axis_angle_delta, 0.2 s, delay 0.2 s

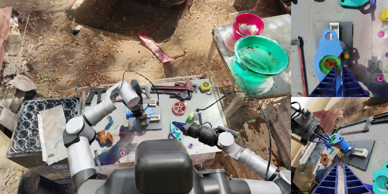R 342 -148 202, 58 75 -33, 41 -61 -67, 12. L 421 30 165, -1 -26 -97, -100 0 1, 12. Camera 18 17 1204, 44 -1 -90, -6 -100 -2

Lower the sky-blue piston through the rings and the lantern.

right position: 0.0 0.0 0.0; rotation: 0.61 0.79 0.00 0.1; gripper: 1.1
left position: 0.0 -0.1 2.3; rotation: -0.29 -0.88 -0.39 0.4; gripper: 1.2
